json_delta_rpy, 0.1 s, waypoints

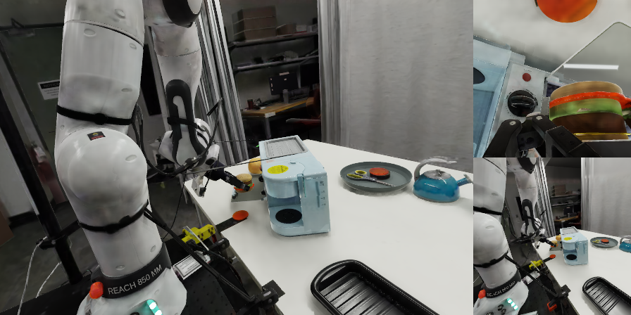R 391 292 100, 70 -15 -70, 10 99 -12, 74. Camera 51 -439 492, 39 86 -32, 87 -46 -18

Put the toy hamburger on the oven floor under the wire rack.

{"arm": {"position": {"x": 28.3, "y": 23.5, "z": -6.0}, "rotation": {"roll": 4.1, "pitch": -7.0, "yaw": -0.5}, "grip": 0.38}}
